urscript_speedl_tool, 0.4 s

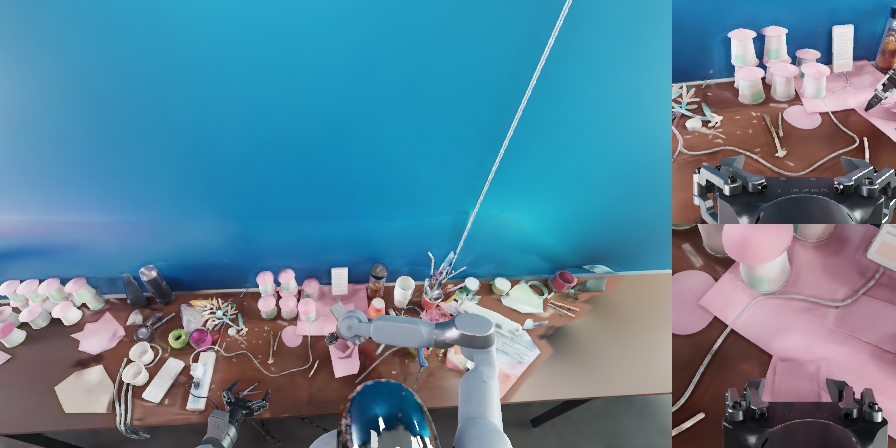R 0 1224 547, -20 94 29, 83 0 56, 67. L -264 1114 337, 19 55 81, 97 0 -23, 103. Camera 1250, 0 72 69, 100 0 0

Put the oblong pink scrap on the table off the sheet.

speedl(in_tool([-0.001, 0.001, 0.021, -0.01, -0.01, 0.04]), a=5) # right
rq_move(90) # right
speedl(in_tool([0.000, 0.000, 0.000, 0.00, 0.00, 0.00]), a=5) # left
rq_move(0) # left
